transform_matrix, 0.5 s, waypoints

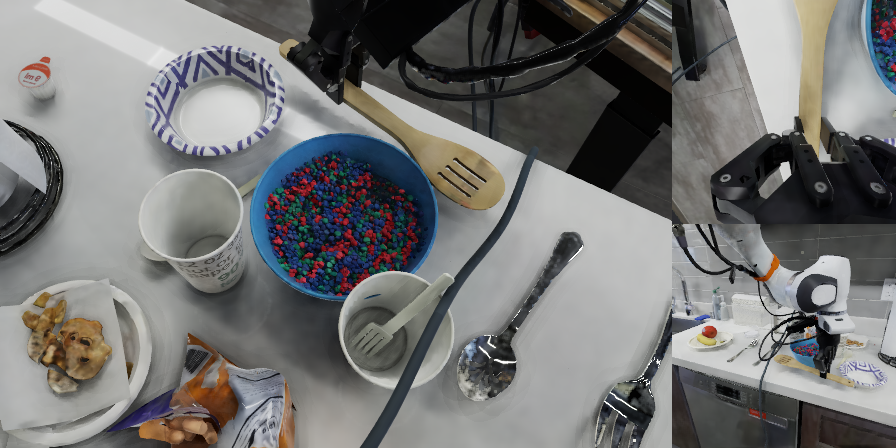R 567 -194 52, 2 -1 -100, 100 4 2, 24. Camera 853 121 559, -30 -34 -89, -75 66 -1
matrix: -0.043 0.999 0.024 0.567 0.999 0.044 -0.015 -0.194 -0.016 0.023 -1.000 0.052; gripper: 0.024

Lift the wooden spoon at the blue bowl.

matrix: -0.075 0.997 0.006 0.565 0.997 0.075 -0.006 -0.196 -0.007 0.006 -1.000 0.063; gripper: 0.000
